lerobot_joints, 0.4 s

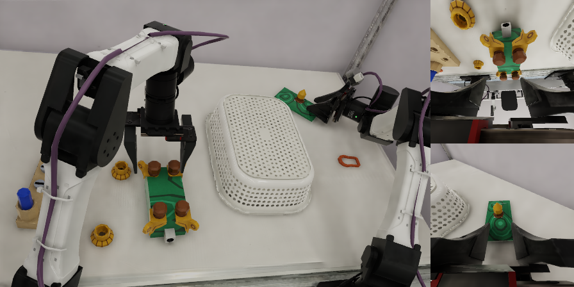R joints -24 145 88 44 -68 -8, 570 -382 39, 71 70 -9, 70 -71 -4, 54. L joints -31 116 103 -86 7 -29, 254 111 124, -21 -3 -98, -2 -100 4, 87. Camera -249 190 731, 66 -24 -71, -15 -97 19
{"right_j1.pos": -23.9, "right_j2.pos": 144.5, "right_j3.pos": 88.5, "right_j4.pos": 44.5, "right_j5.pos": -67.8, "right_j6.pos": -8.3, "right_grip.pos": 59, "left_j1.pos": -30.6, "left_j2.pos": 115.9, "left_j3.pos": 102.9, "left_j4.pos": -86.5, "left_j5.pos": 7.1, "left_j6.pos": -28.7, "left_grip.pos": 96}

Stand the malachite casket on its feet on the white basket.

{"right_j1.pos": -23.8, "right_j2.pos": 142.7, "right_j3.pos": 87.5, "right_j4.pos": 45.3, "right_j5.pos": -69.2, "right_j6.pos": -8.4, "right_grip.pos": 59, "left_j1.pos": -32.7, "left_j2.pos": 119.0, "left_j3.pos": 100.8, "left_j4.pos": -83.5, "left_j5.pos": 8.1, "left_j6.pos": -35.4, "left_grip.pos": 100}
